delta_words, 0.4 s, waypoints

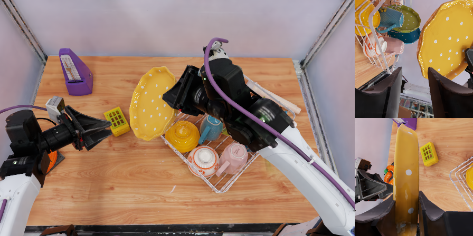R -1 526 340, -55 48 68, 76 64 16, 24. L -181 631 305, 75 24 61, 16 -97 19, 36. Camera 891, 2 88 47, 100 -2 0

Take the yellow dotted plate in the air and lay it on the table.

R left 3 down 3 away 5 tipaway 0 close 24 L tipaway 0 close 1
